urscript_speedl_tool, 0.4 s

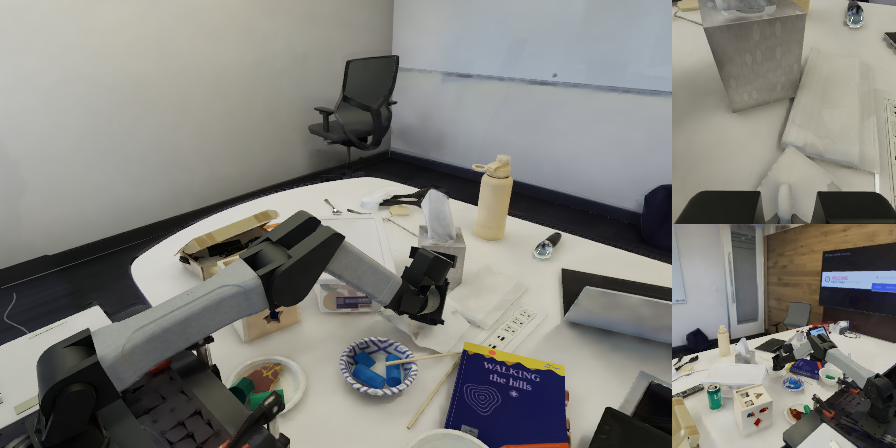R 200 617 766, 41 53 74, 88 -1 -48, 7. Camera 656, -1 45 90, 100 2 0

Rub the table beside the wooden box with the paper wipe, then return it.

speedl(in_tool([-0.017, 0.002, 0.019, 0.00, 0.01, 0.00]), a=5)
rq_move(255)
